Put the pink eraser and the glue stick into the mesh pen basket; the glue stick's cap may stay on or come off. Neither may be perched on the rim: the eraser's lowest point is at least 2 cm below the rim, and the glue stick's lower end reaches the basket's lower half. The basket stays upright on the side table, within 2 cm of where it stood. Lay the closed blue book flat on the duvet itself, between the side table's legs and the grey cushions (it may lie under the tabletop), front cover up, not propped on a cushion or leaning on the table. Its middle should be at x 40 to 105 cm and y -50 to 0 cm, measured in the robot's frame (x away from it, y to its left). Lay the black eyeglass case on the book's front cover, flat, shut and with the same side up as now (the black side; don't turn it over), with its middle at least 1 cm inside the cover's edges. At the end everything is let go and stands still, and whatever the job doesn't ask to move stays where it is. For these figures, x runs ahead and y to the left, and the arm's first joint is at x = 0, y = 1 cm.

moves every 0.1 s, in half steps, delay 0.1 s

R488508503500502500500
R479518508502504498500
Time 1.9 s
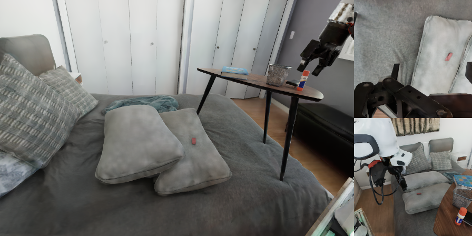C527 R624535416476597510409481464088e662464291

R451538517504508496500
R430554525506512495500
R403576534507516493493
R385592540507518493493
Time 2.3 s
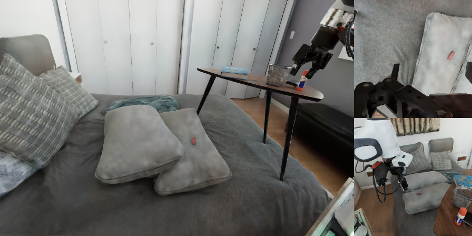C527 R618540418479597513407484466088e661462294

R374602543509520493491
R370606545507522491500
R370608547507522491494
R370608551507522493500
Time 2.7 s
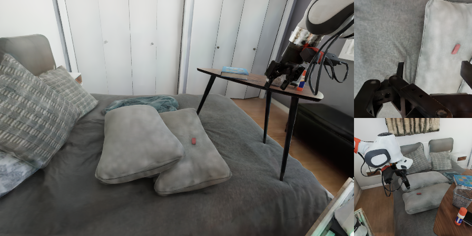C527 R600554424485597520404491473078e653457305

R371608553509522491493
R373606557509522491500
R374604563509522489494
R374602567509522491500
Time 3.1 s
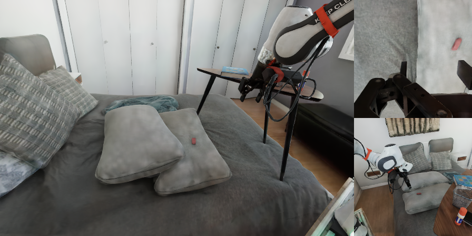C527 R580570428492596525402496483071e641454322

R374602571509522491494
R370604571509522493500
R368606571509522493493
R364610570509522493500
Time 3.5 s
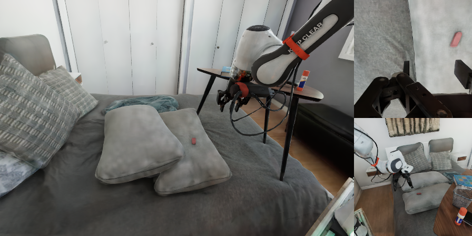C527 R563584434500595531400503492064e628457343

R370618565509522491494
R378626564509524489500
R398628560509518491493
R413628557507512493500
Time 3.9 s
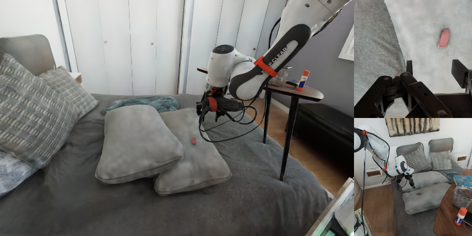C527 R545601440506594533400506502058e614468361

R437618551506508495495
R452606547506506495500
R468582539506504497500
R473562533506502497500
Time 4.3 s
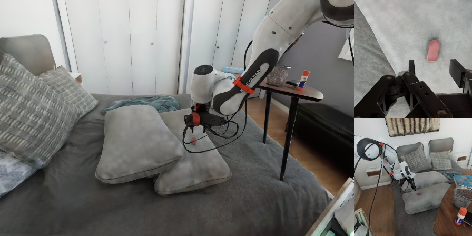C527 R536619444510594533400508506052e603481371

R482534526506502499500
R486514521506500499500
R492502519506500501500
R495496515
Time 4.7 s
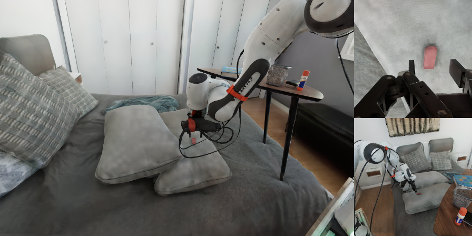C527 R534625446511594534401509507052e599487375

R497496512
R497496510
R497498508
R496500504
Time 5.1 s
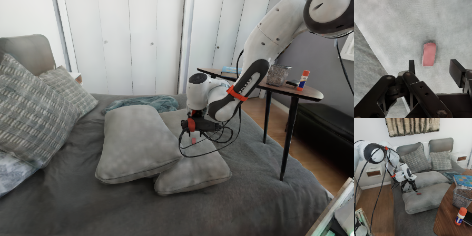C527 R533625447510593535401508507052e599487374

R498500502
hold
hold
hold
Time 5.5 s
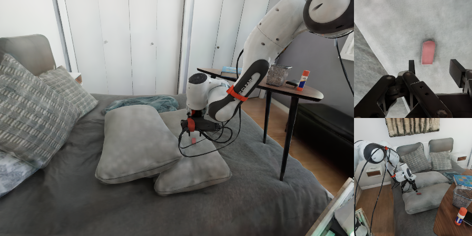C527 R533625448510593536401508507052e598487374

R500518502498500498500
R501536506
R501548508496500498494
R499556508496498498494
R499552510496498498494
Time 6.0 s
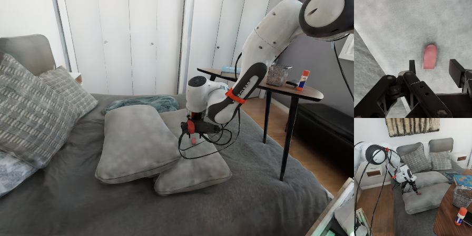C527 R534629448511593535401509507049e597490376

R497548510
R497540510
R497536510
R497524506
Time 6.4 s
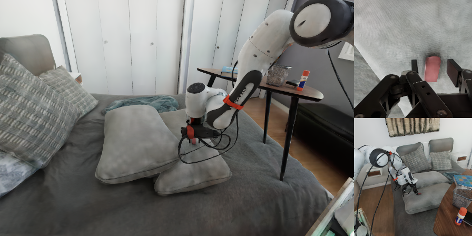C527 R534636449511594534401509507045e595495378

R496512504
R496504504
hold
R498500502500500500460
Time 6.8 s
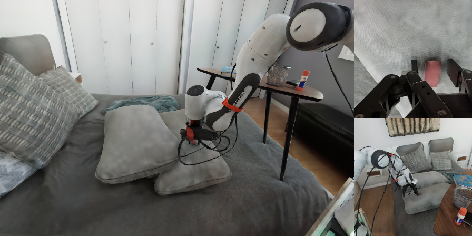C527 R534638450511594534401509507045e594497379

R500500500500500500460
R502500500500500500460
R506502497500500498468
R508504497500500498477
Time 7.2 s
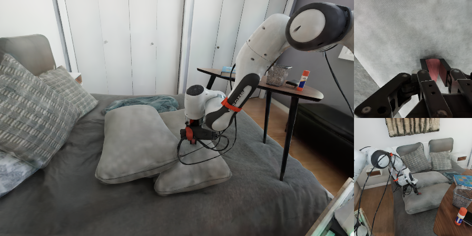C527 R533638450510593534401509506021e594497379

R508504495500500498480
R506504495498500498480
R506504495498500500480
R506504495
R506504495
R506504495
R506502495
R506502497
R506502497
R506502497
R506502497
R506502497
R506502497
R506502497
R506502497
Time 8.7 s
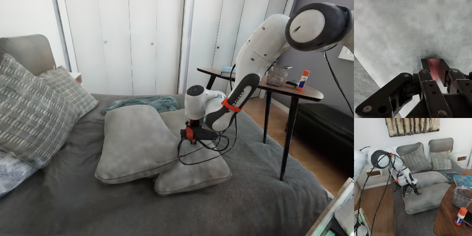C527 R533638450510593534401509506020e594497379

R508480495
R510458495
R516414496
R522370498
R535330505498492498490
R547304507493484495490
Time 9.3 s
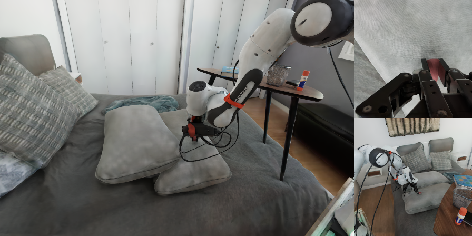C527 R535631451510593534401508506020e598492378

R568300513489472491490
R584308520485462489490
R595320525483456490490
R599328526483454490490
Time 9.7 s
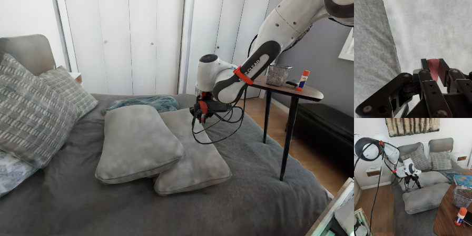C527 R543606457509594532401512492020e610478372

R595334527483454488490
R591336527483452488490
R585336526481452490490
R581334528481452490490
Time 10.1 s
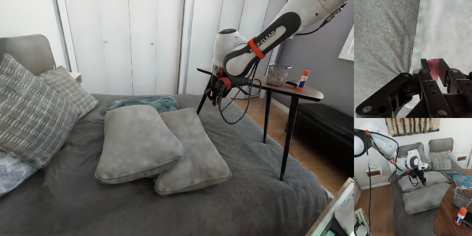C527 R560584465508596526406516469020e622468366

R578332534481450492490
R574332539481450492490
R572334541481450492490
R571336543481450494490
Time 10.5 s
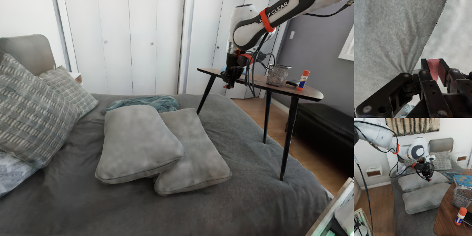C527 R575563471510598519418519446020e629463361

R575344545481450494490
R581352548480448496490
R594366553480446496490
R602380558478446496490
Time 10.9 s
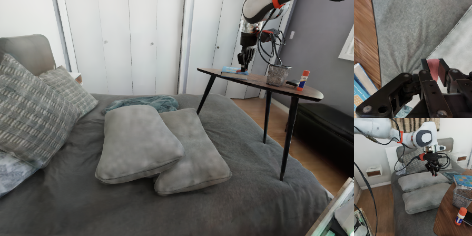C527 R592543478513598513435518427020e632463361

R613402563478446496490
R617420567478446496490
R626442570480446496490
R632456571480446496490
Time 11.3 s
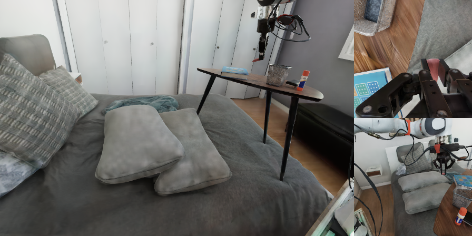C527 R613530486516599506457512411020e636466367

R630470569481450496490
R627478566485452493490
R606482558487460495490
R587480550489464495490
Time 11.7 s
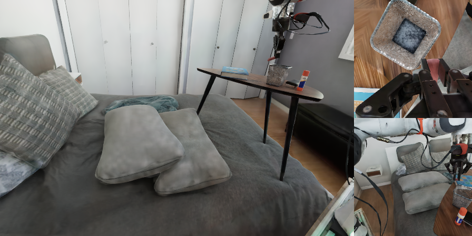C527 R636529494519598500479504402020e640472376

R558478540494472497490
R539476532496478498490
R516474522498486500490
R501472514500492500490
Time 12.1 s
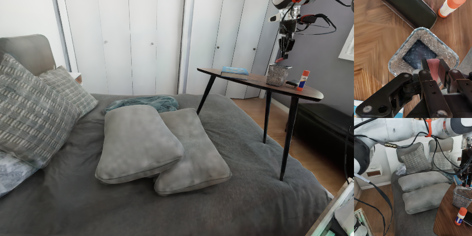C527 R647530499521598498492500400020e642477382

R493472509502494500490
R491472507
R490472505
R490472503
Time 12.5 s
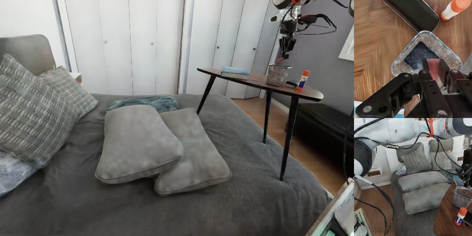C527 R648529500521598498493500400020e643479384

R490478503
R492486503
R494494503
hold
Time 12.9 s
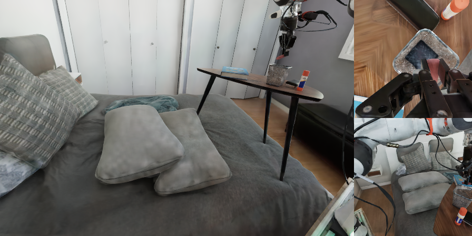C527 R647526500521598499495500400020e642479384

hold
hold
hold
hold
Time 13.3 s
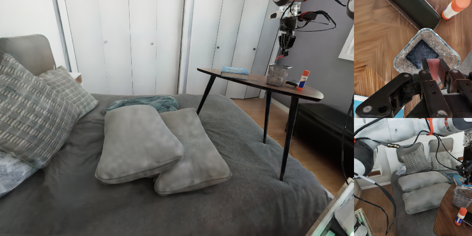C527 R647526501521598499495500400020e642480384

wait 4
R502522498498498500490
R502544498
R502570498500496500490
R504586500500494502490
R506588497
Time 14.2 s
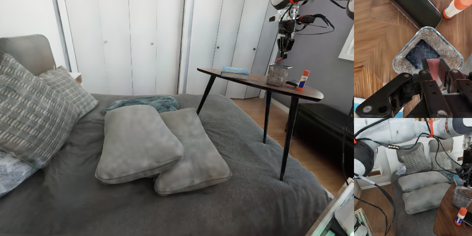C527 R647532501521598498496499400020e642480384

R507582491
R505566489
R505554487
R507544487
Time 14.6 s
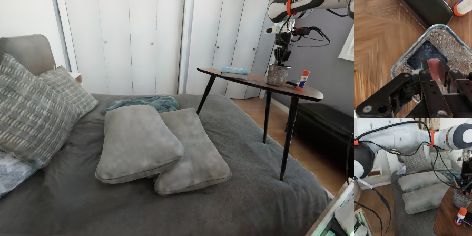C527 R647544502521598498498498400020e643480384

R509538485
R509524485
R507512485
R505504487504504500490
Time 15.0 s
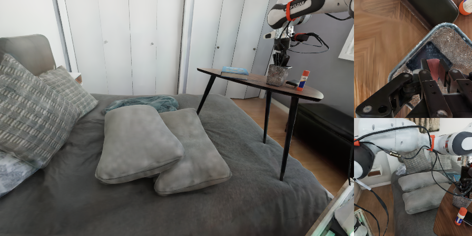C527 R648550502521598498499498400020e644479384

R503500488506504499490
R503502486504504500514
R503508486500504500510
R501512488498504500510
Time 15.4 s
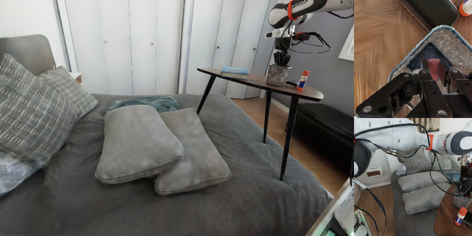C527 R648548501521598500499501400023e644477382

R497514494
R496512500
R496506502
R496502504
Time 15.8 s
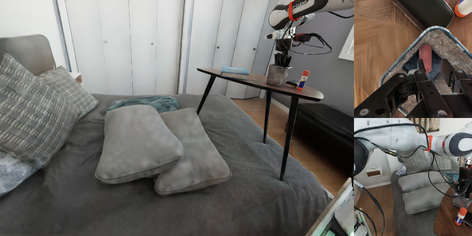C527 R649550500522598499497500400029e644476381

R496500504
R494498505
R496498504
R497498506
R499498506
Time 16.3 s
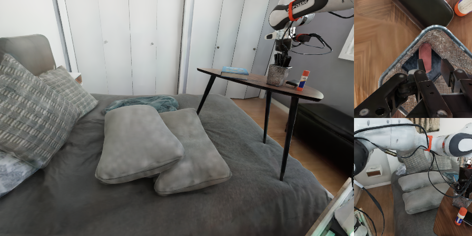C527 R648550500521598499497500400029e644476381

R499498506
R498500504
R498502504
R498504502
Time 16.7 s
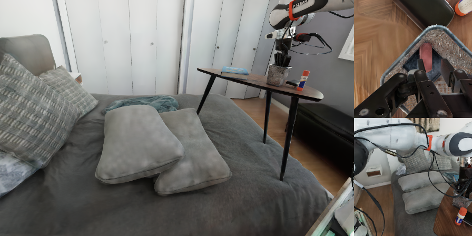C527 R648549500521598500497500400029e644476381

R498504502
hold
hold
hold
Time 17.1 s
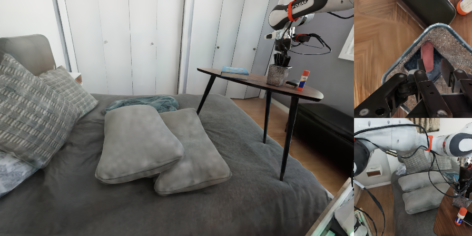C527 R648550500521598500497500400029e644477381

hold
R502498496
R502498496
R502498496
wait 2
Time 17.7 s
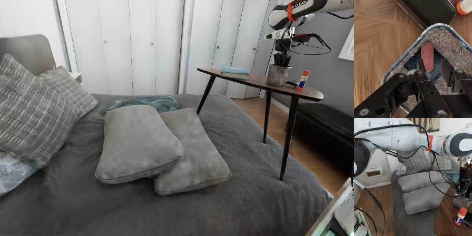C527 R648550500521598499497500400029e644477382

R496476498
R490454499
R488424499
R488402497
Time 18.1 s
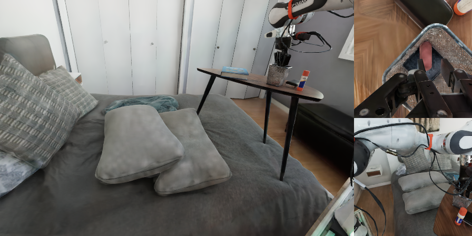C527 R648547500521598499497500400029e644477381

R512416483505518506506
R535438470505538512506
R569466451508558517512
R590486437508570521507
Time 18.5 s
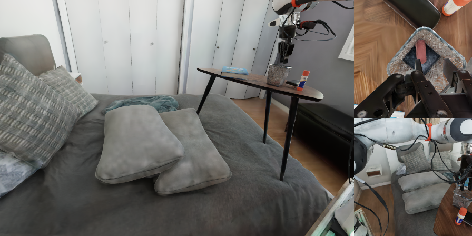C527 R649535498518598499487501401036e644475380

R597496428508574521511
R593502424508572519506
R576502432510564517508
R560504438509556513500
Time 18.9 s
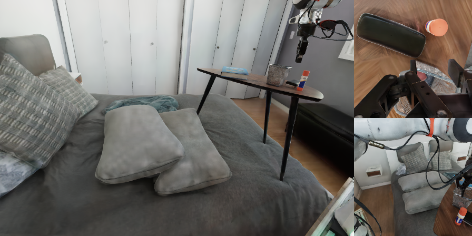C527 R664533491507600497454500411049e649471374

R539506450509544509500
R526506459507534507500
R511508471504522504500
R504508480504514502500
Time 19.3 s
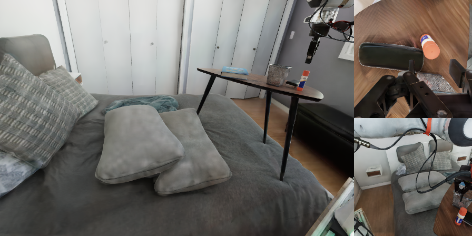C527 R671532485501600498437499422052e651467368

R501508486504508500500
R499506490504506500500
R499506492504506500500
R499504492504506500500
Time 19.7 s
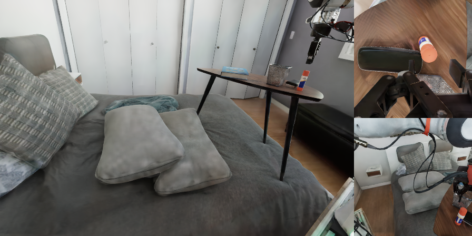C527 R671533484500600498435499424052e651466367

R501504490
R499504490
R499504494
R498502498
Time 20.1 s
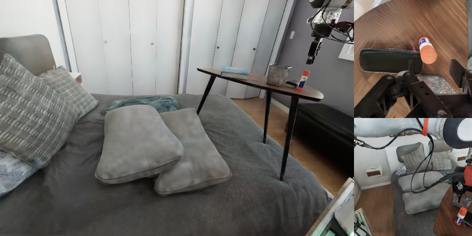C527 R672533483500600500433500426052e651465365

hold
hold
hold
hold
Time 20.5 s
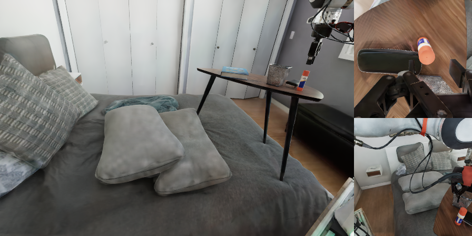C527 R671533483500600500433500426052e651465364

hold
hold
hold
hold
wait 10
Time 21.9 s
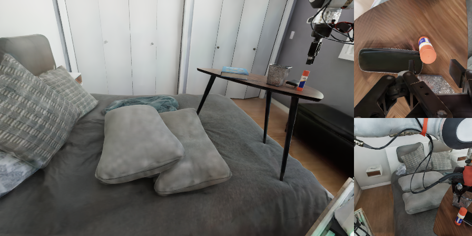C527 R671533483500600500433500426052e651465365

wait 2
R500518496
R500538496
R500560496
R500576498
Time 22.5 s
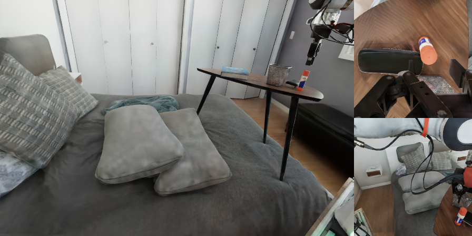C527 R671535483500600499433499426052e651465366

R500580496
R499578494
R499566492
R501554490
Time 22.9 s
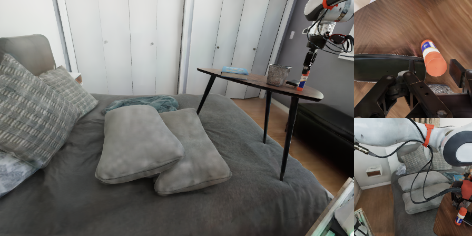C527 R671546484500600499433499426052e651466367

R501534490
R501518490
R503508492
R503504492
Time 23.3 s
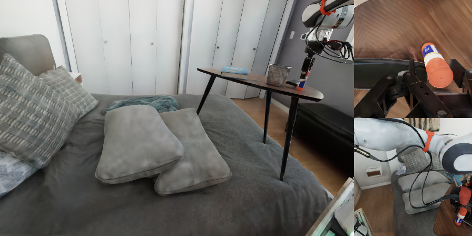C527 R671551484499600499433499426052e652467367

R503502490502500500460
R501500490502500500460
R499496492502498500460
R497496494502498500461
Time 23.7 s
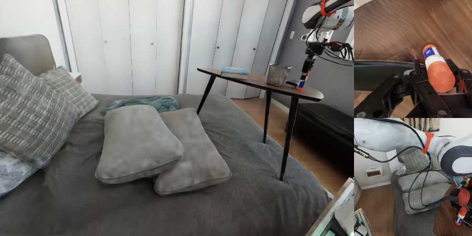C527 R672552484500600500433500426034e651466367

R498496496500498500471
R498498500500498500473
R498500502500498500473
R498502502500498500473
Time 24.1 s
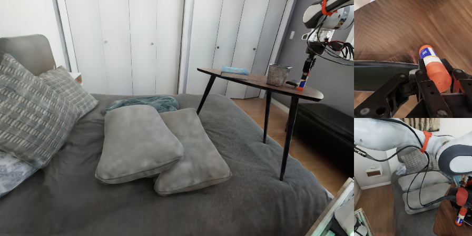C527 R671552483500600500433500426027e651465365

hold
hold
hold
hold
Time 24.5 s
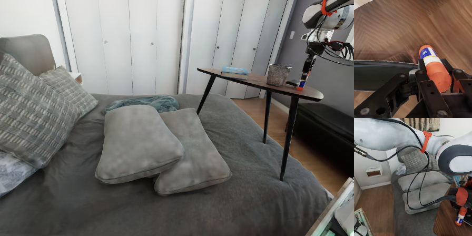C527 R671552483500600500433500425027e651465365

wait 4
R500480502
R500460502
R502422500
R503390494
R503364490
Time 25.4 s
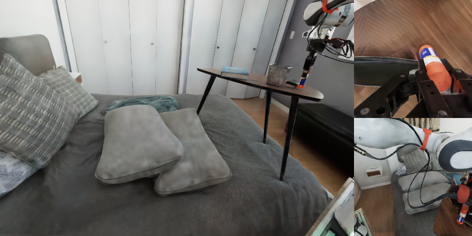C527 R672547483501600501433501425027e651465365

R505352489
R496360496
R486374505
R462416526
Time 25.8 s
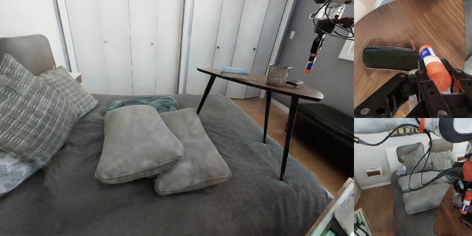C527 R671526482501600502434502425027e650464363

R444452544
R430484561494504501490
R425502570494506501490
R425508572494508501490
